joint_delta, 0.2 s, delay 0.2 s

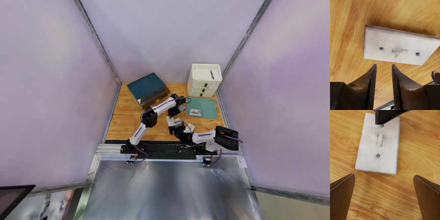R joints 72 80 21 24 45 22, 198 -54 57, 85 34 -40, 40 -92 6, 85. L joints -49 140 130 -81 0 13, 293 -16 65, -1 1 -100, -88 -48 1, 19. Camera -158 25 954, 50 1 -86, 2 -100 0

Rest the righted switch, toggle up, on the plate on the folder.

R530575522561591559501 L495504510497496572499
